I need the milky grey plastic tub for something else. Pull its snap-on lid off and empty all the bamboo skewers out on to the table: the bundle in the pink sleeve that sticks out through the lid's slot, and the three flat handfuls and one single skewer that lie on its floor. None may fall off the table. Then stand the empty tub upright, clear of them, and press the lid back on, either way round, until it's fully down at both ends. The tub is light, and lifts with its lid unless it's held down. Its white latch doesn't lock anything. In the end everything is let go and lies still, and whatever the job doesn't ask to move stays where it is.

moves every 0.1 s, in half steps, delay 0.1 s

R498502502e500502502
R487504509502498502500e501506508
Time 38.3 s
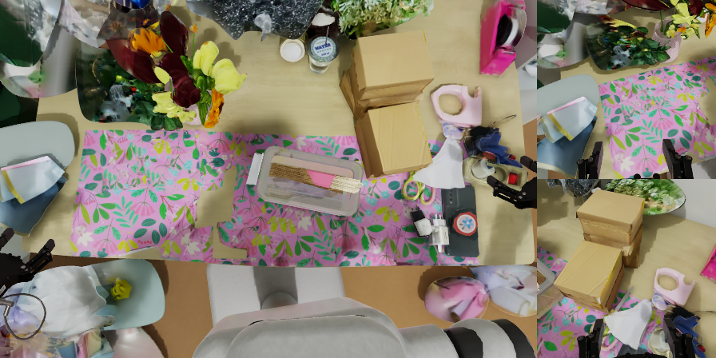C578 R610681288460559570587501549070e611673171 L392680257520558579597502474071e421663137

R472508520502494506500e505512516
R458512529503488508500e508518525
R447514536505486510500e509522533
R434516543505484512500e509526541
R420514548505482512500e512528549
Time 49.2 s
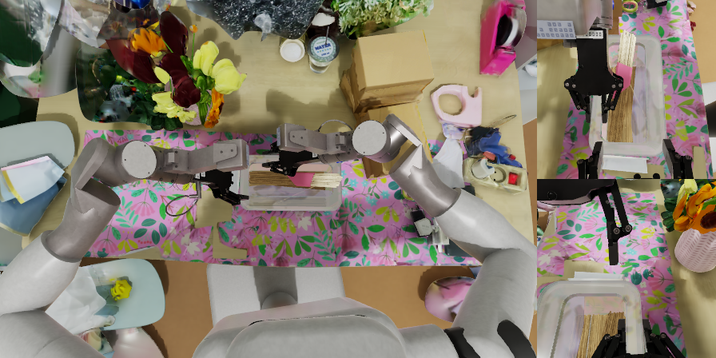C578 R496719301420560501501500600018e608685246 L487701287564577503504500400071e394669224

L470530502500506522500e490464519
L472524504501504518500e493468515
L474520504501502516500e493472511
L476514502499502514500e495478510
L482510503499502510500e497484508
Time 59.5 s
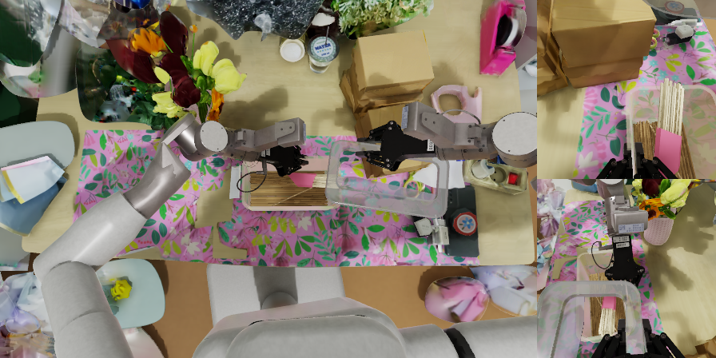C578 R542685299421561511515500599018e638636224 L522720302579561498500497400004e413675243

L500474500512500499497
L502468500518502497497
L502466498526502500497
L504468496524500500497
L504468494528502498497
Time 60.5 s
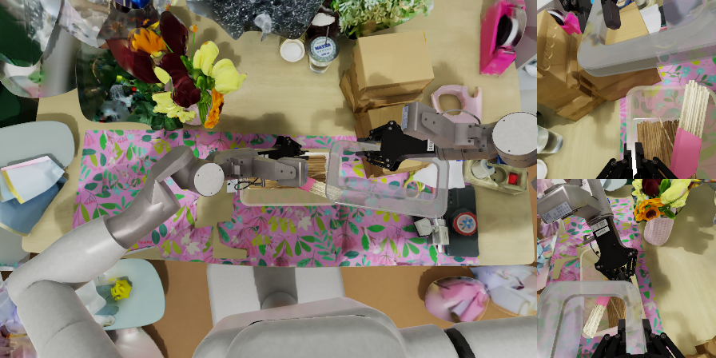C578 R542685299421561511515500599018e638636224 L521708303578556528500544410004e403674235

L505484490536502499497
L505488490536502499497
L505492490534502499497
L503494490534502499497
L503498490534502499497
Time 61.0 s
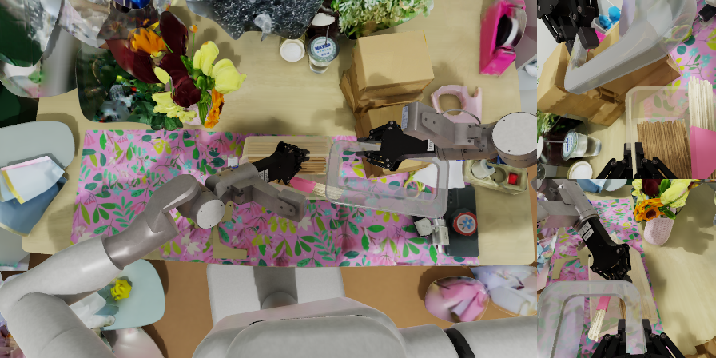C578 R542685299421561511515500599018e638636224 L521705302578543544500572430004e400675229

L503502490534502499497
L505506490534502499497
L503510492534500499497
L500512494534500499497
L502514494534500501497
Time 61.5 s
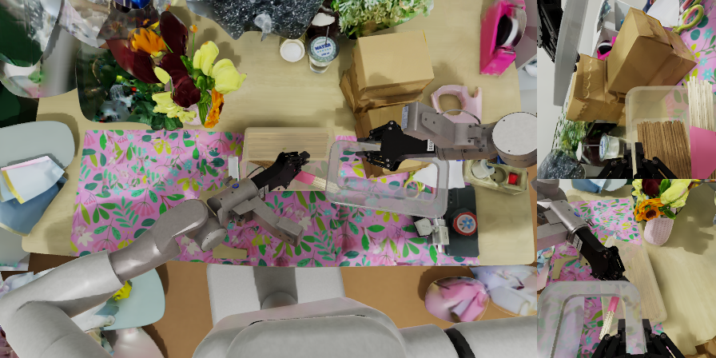C578 R542685299421561511515500599018e638636224 L521705301579526556500591458004e399677224

L502516494534500501497
L502514494534502499497
L502514496534502499497
L502514496534500499497
L504510496524500500497
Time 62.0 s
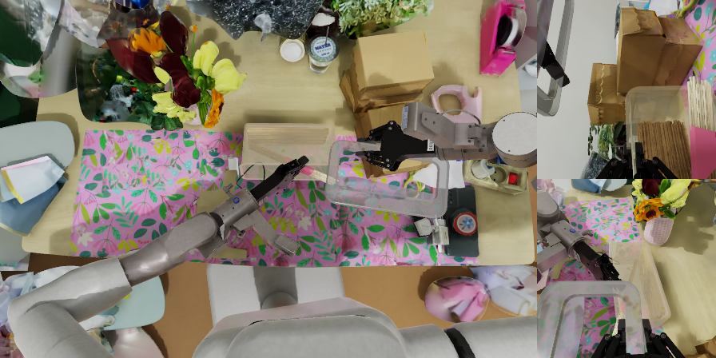C578 R542685299421561511515500599018e638636224 L521708300579506561500600491004e401681222

L502506498514500499497
L502498500512500499497
L502498500512500499497
L504496500510500499497
L504496500510500499497
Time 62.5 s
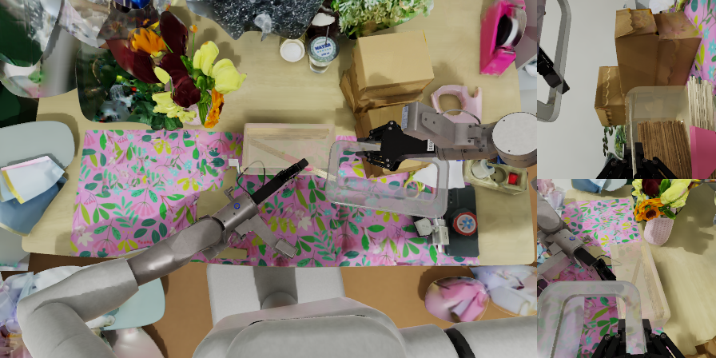C578 R542685299421561511515500599018e638636224 L521710300579498561499600504004e403683222

L502494498510500499497
L502496500510500499497
L502496500510500499497
L502496500510500499497
L502494498512500499497
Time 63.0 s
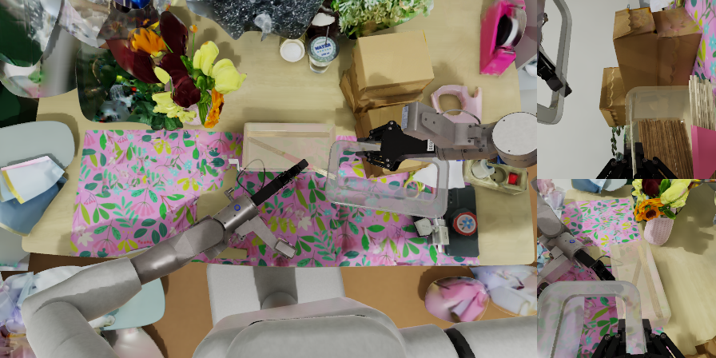C578 R542685299421561511515500599018e638636224 L521710299579493560499599513004e405684222

L504496500512500499497
L504498500514500497497
L502498500516500497497
L502500500516498499497
L502500500516498499497
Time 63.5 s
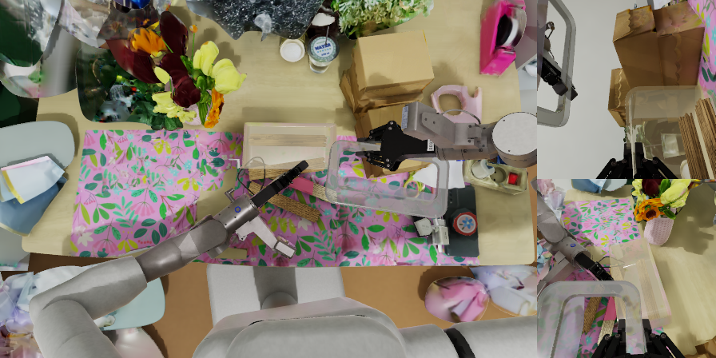C578 R542685299421561511515500599018e638636224 L521710299579485559500597525004e407686223

L504500500516500499497
L502500502516500499497
L501498508512500499497
L503498514506500500497
L503490516
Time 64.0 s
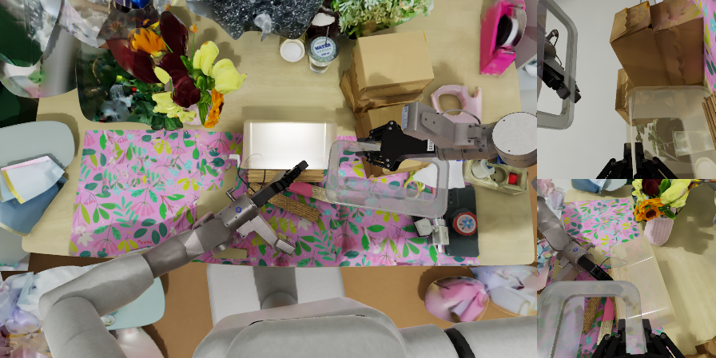C578 R542685299421561511515500599018e638636224 L521711300579478557500593536004e410688224

L503484516504500498497
L501478514
L501472512504500498497
L501468508
L502470506504500500497
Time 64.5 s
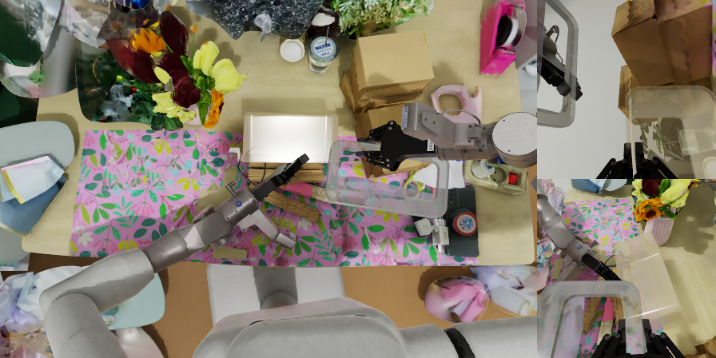C578 R542685299421561511515500599018e638636224 L521708302579476556500592538004e410687226

L500478504
L500488504
L500494502
L500494502
L500494502
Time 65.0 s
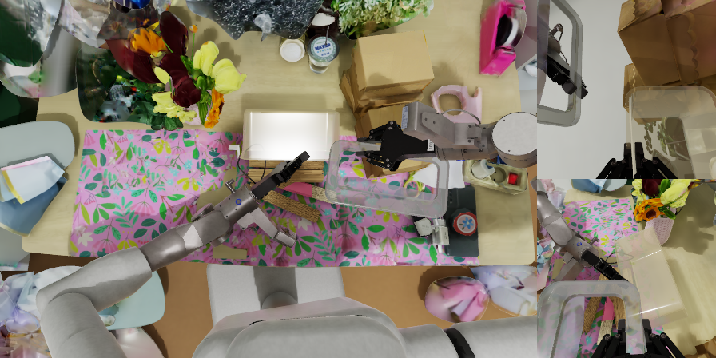C578 R542685299421561511515500599018e638636224 L521705303579476556500592540004e409686226

L500494502
L500496502
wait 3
L500496500492500499497
L500496500484500499497
L498490498474500500497
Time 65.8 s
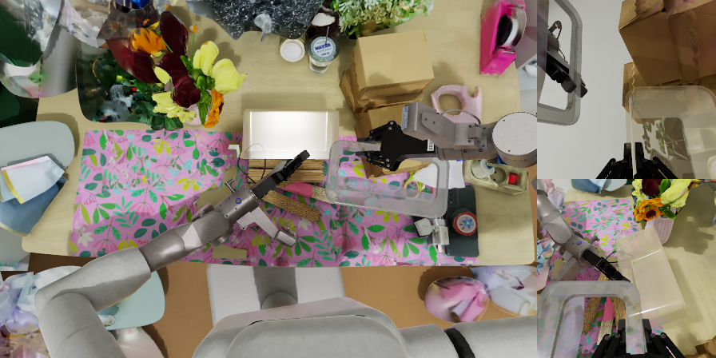C578 R542685299421561511515500599018e638636224 L521705303579478557500593536004e408685226

L498490498468502500497
L498482494466502497497
L496486496466500499497
L496482494466502499497
L498484496466502499497
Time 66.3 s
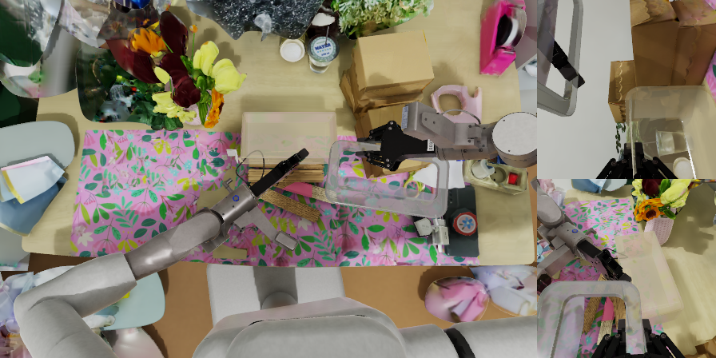C578 R542685299421561511515500599018e638636224 L521703303579494561500600509004e403681224

L498482496466502499497
L498484496466502499497
L498484496468500500497
L498484496468500500497
L498486496466500499497
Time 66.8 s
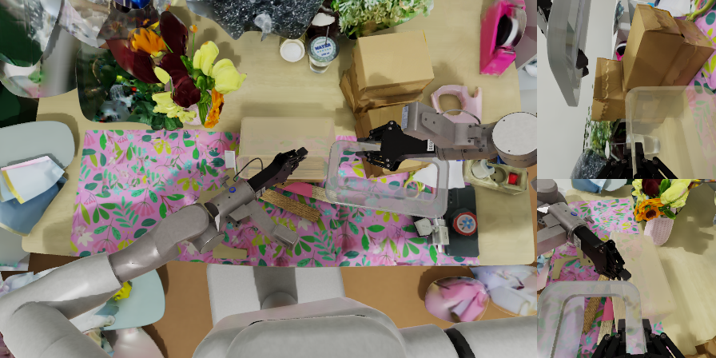C578 R542685299421561511515500599018e638636224 L520701303579515559500597475004e398676223

L496486498466500499497
L498488496466502499497
L496488496468500500497
L496490498468500502497
L498492496466500499497
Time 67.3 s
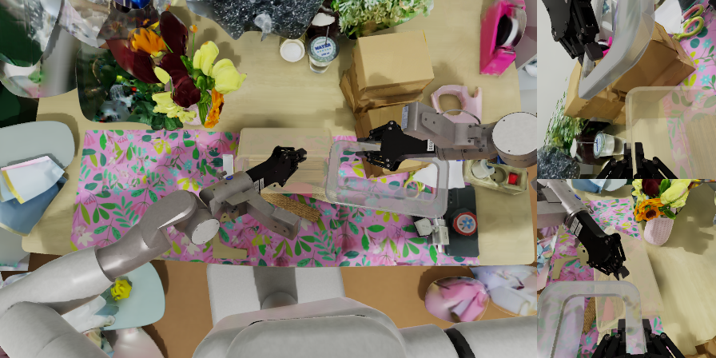C578 R542685299421561511515500599018e638636224 L519699301579534551500583445004e396673225

L500490498468500500497
L500492494466500499497
L498494496466500499497
L498496498468500500497
L498498498468500500497
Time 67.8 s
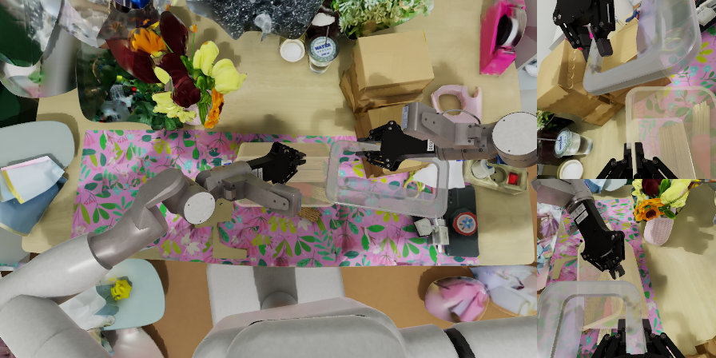C578 R542685299421561511515500599018e638636224 L518699299579550535500558418004e397670230

L500498498470500500497
L500498502480500500497
L500498500480500500497
L498502494472500500497
L500500498480500498497
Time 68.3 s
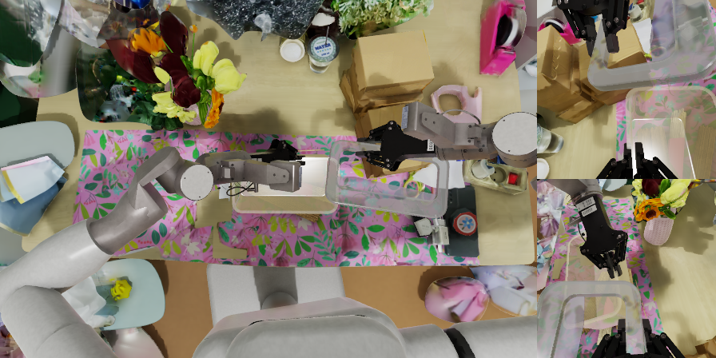C578 R542685299421561511515500599018e638636224 L518699297579557523499538407004e399669234

L500500500480500500497
L498502494472500500497
L500498500478500498497
L498502500478498500497
L500502494472500500497
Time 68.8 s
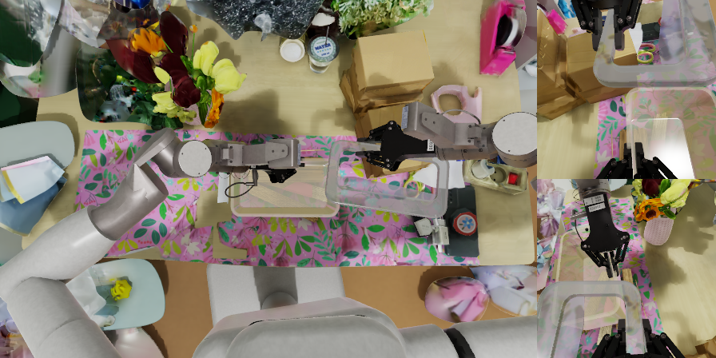C578 R542685299421561511515500599018e638636224 L518700296579561509499515401004e402669238

L500500496478500500497
L500500500484500501497
L500500498482500499497
L500500500490500499497
hold
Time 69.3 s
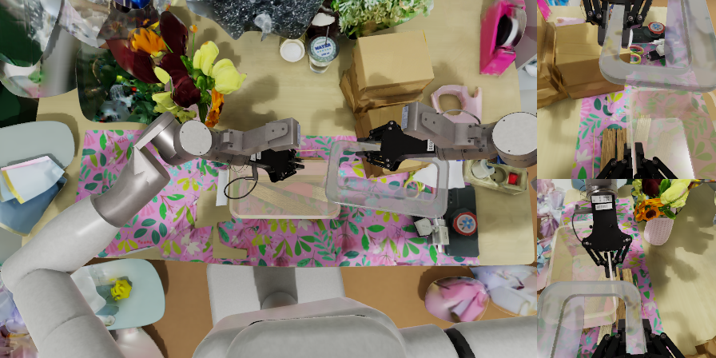C578 R542685299421561511515500599018e638636224 L517700295579562498499497400004e404668241

hold
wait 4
L490506499e494498496
L458518503498502500497e477488482
L413534505496502500497e455474464
L371544506498502502497e438462447
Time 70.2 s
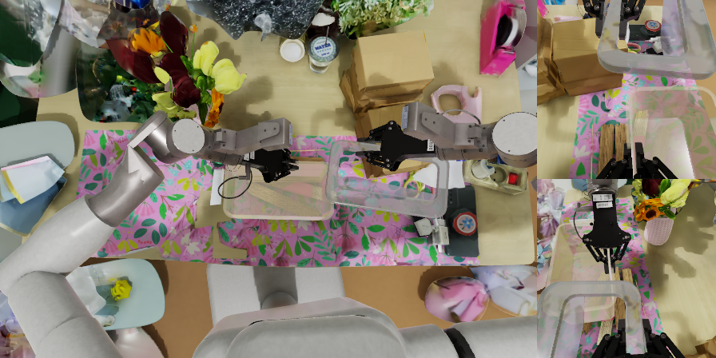C578 R542685299421561512515500599018e638636224 L512702294579561495497496400004e401666239

L340548498498502502497e433452433
L322542488e434448423
L319536478500498502497e442448419
L338526469e456452426
L370518470500498504497e470462442
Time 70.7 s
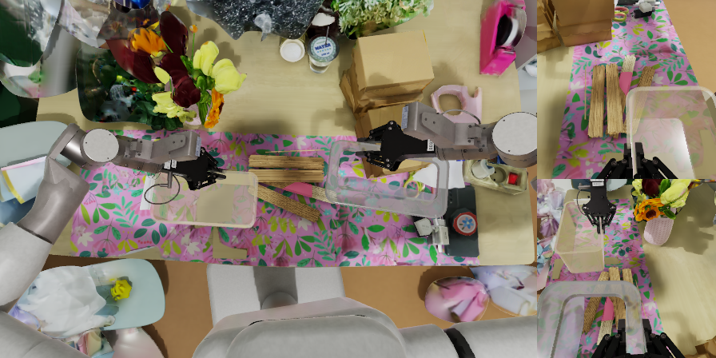C578 R542685299421561512515500599018e638636224 L472711290579560492494496400004e387655223

L417510480e483476463
L467502491e493490483
L492500497
hold
hold
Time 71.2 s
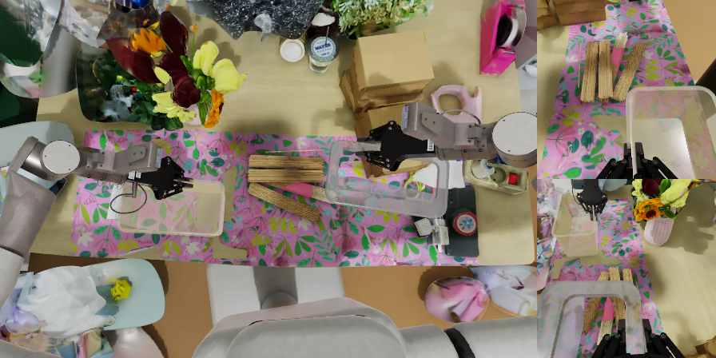C578 R542685299421561512515500599018e638636224 L458713287578562493495495400004e383650215

hold
R490502495 L500508500
R481506490500498500490 L500514500
R483506489 L500514500
R481508488 L500514500
R475510488500498500490 L500518500
R481508486 L500514500
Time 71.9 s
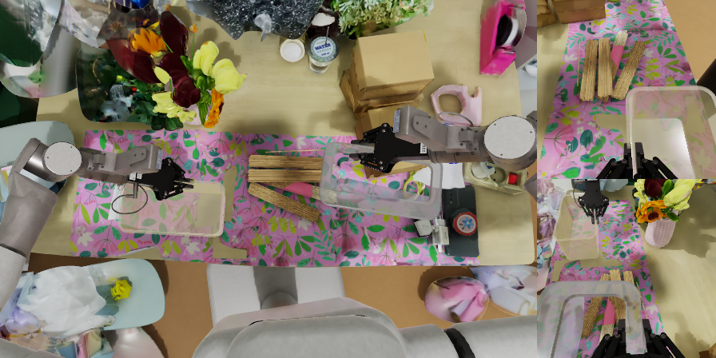C578 R538686298421560512514499599018e638636225 L458715287579561493495496400004e383651216

R481508488498496500490 L500514500e499492508
R477510488 L500518500e501490510
R481508488 L500514500
R481508486 L500512502
R477508486500496500490 L500514502
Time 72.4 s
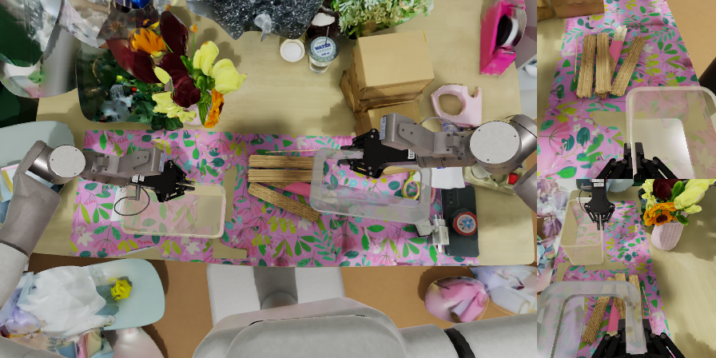C578 R534688295421560511513499599018e638636227 L458719287579561493495495400004e384650217

R481506486 L500514500
R481508490 L500508500500500500527
R477510488 L500502502502500500527
R481508486 L500502500500500500519
R481508486498496500490 Le500488506
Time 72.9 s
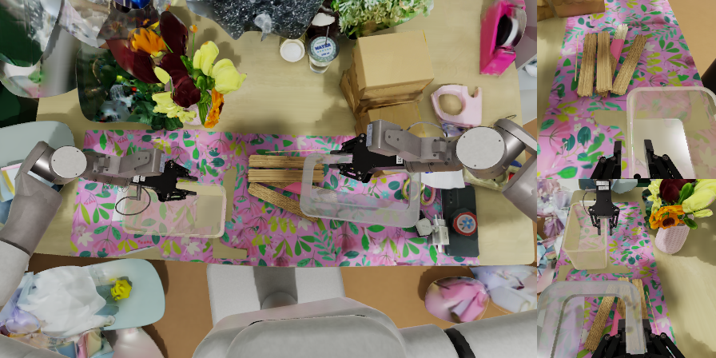C578 R529689293421560510511499599018e637637230 L458720287579561493495496400027e384651217

R477510486 Le499486508
R481508488
R481508488
R477508486498498500490
R481506486
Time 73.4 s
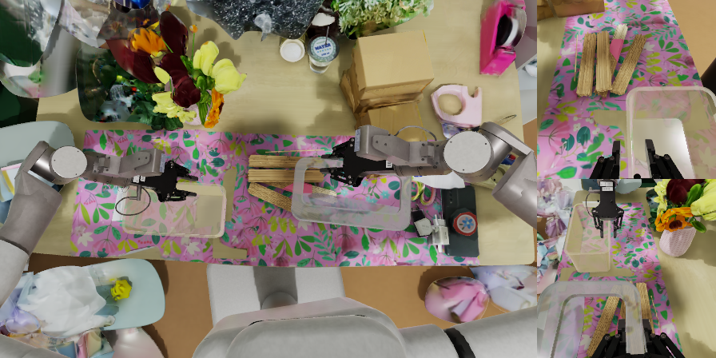C578 R524691291421560509510499599018e637638232 L458720287579561493494496400029e384649218

R483506489 L500492502
R481508488500498500490 L498482502
R481508486 L496482500
R483508489498496500490 L496482500
R483508489 L498482500e496480500
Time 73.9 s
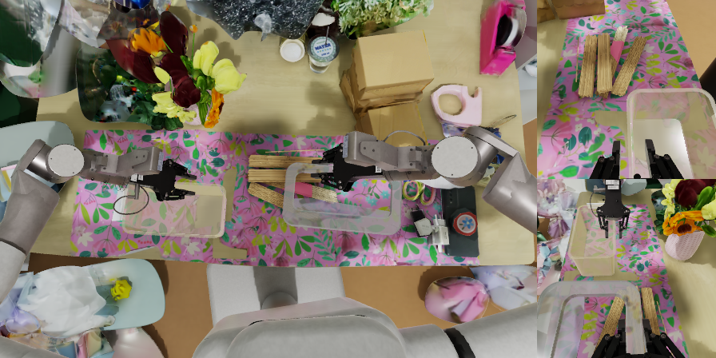C578 R520692289421560508509499600018e636638235 L458718287579561493494496400029e384648218

R485508491 L498482500e496480500
R487506489 L496488500
R487506489 L496488498
R487506491 L496488496
R487506491500496500490 L498490498
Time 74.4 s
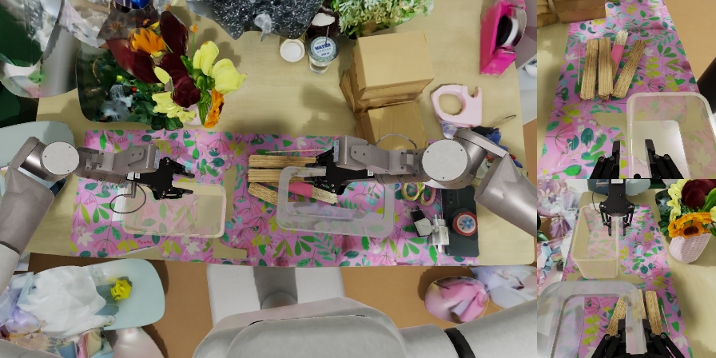C578 R517693288421560507508500600018e635639238 L457714287579561493494496400029e383646217

R489504491 L498490500
R490504493 L498490500
R492504493 L498490500
R492504493 L500492498
R492504493 L500492498e498484502
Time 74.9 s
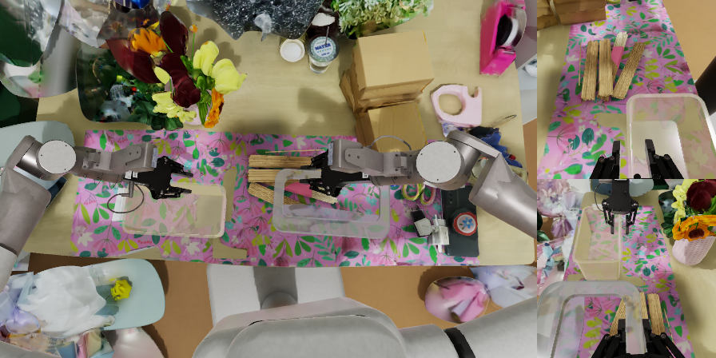C578 R515694287420560506507499600018e635640239 L457713287579561493494496400029e383645217

R492504493 L498492500e498482504
R492504493 L496494500
R492504493 L498494500
R492504493 L498494498
R493504491 L498494498
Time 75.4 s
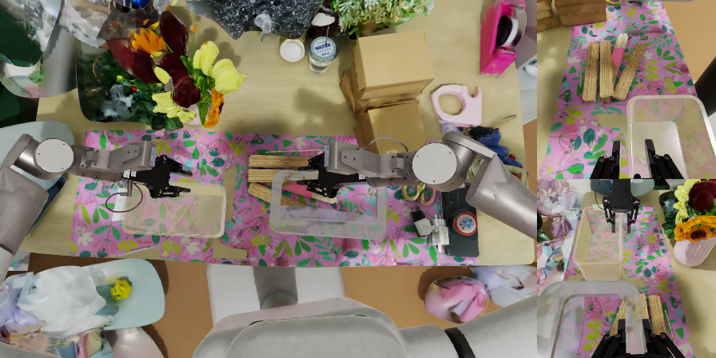C578 R514694286420560506507499600018e634640240 L456711287579561493495496400029e383643217

R493504491 L498494498
R492504493 L500492498
R492504493 L500492498
R492504493 L498492500
R494502494 L498496500e500486502
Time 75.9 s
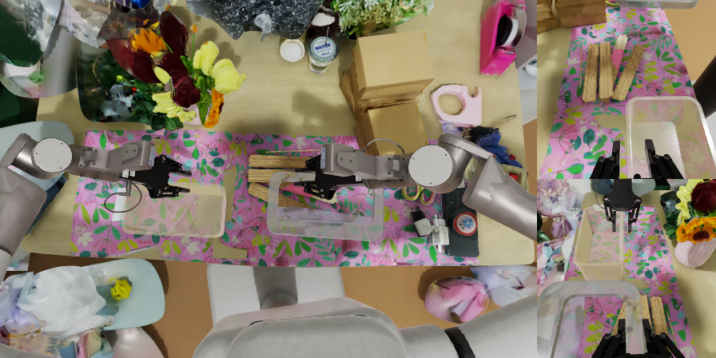C578 R512695286420560506507499600018e634641241 L456710287579561493494496400029e382642217

R496502496 Le500488502
R498502496
hold
hold
hold
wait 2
